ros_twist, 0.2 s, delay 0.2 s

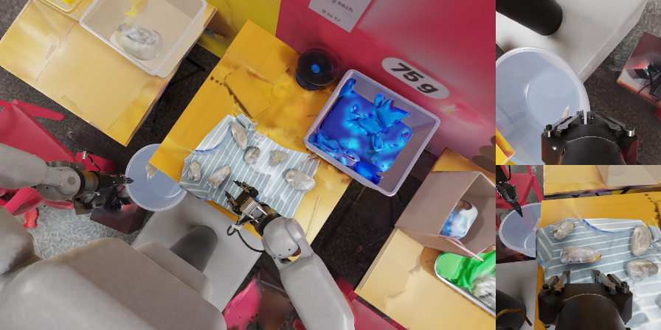R 257 21 31, 6 63 -77, 100 -10 0, 36. L 66 330 -82, 18 -20 -96, -65 71 -27, 4. Camera 298 -25 972, 5 4 -100, 57 -82 0

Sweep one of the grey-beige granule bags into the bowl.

right_twist: {linear: {x: 0.007, y: 0.108, z: 0.003}, angular: {x: 0.01, y: 0.00, z: 0.31}}
right_gripper: {position: 0.036}
left_twist: {linear: {x: 0.000, y: 0.000, z: 0.000}, angular: {x: 0.00, y: 0.00, z: 0.00}}
left_gripper: {position: 0.000}
